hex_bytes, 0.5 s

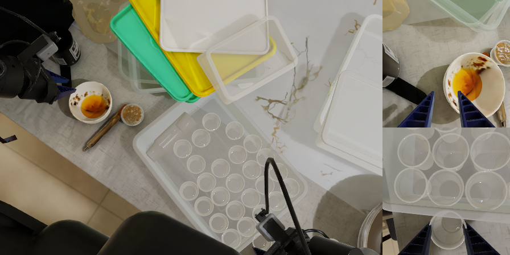R 160 1027 -22, -43 87 24, 71 17 68, 41. L -290 990 340, 56 80 22, 61 -22 -76, 33. Camera 1065, 0 97 23, 100 0 0

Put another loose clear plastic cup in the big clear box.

8B875B50A7DE805851A45800800800800800800B01
